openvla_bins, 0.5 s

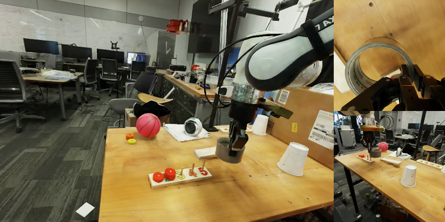R 211 129 520, -8 95 30, -19 28 -94, 8. Camera 387, 11 -94 -32

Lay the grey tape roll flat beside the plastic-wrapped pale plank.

149 150 134 128 127 128 0
